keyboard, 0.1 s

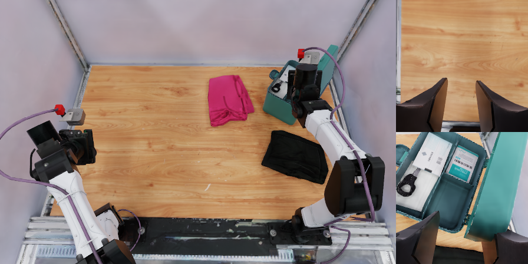R 362 757 612, 36 42 83, 93 -26 -27, 49. L -354 771 379, -2 70 71, 100 1 2, 37. Camera 979, -1 87 50, 100 1 0

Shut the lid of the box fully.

R> a6 f3 w4 k1 q2 l3 x1
